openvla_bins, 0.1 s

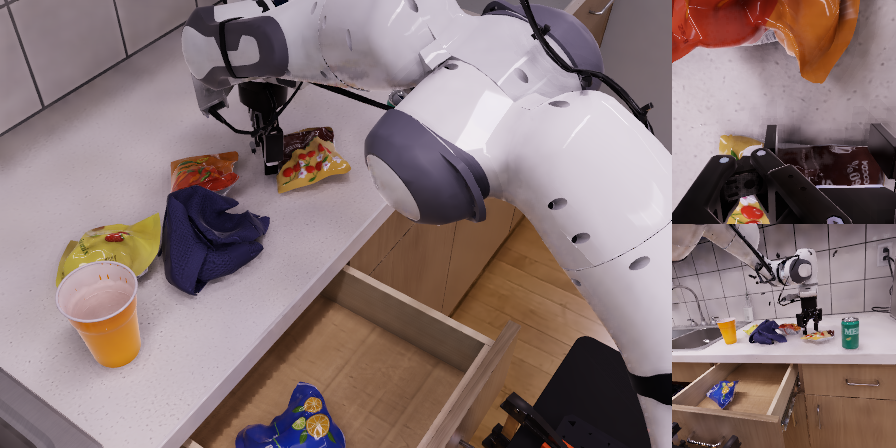R -113 -108 1161, -4 71 70, -29 -68 67, 68. Camera 949, 0 -71 -71

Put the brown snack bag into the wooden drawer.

130 125 131 128 136 140 200
